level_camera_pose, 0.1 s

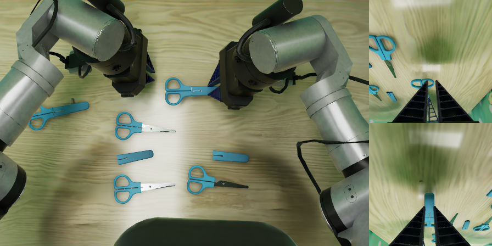R 55 1100 284, -33 94 -1, 3 0 -100, 17. L -67 1078 307, 28 96 -1, 4 0 100, 15. Camera 1136, 0 98 19, 100 0 0
R514775321467594499503500400017 L483769327528596499504500600015

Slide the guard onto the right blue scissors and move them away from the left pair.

R527773314468595496512500401000 L480767327528596499503500600015
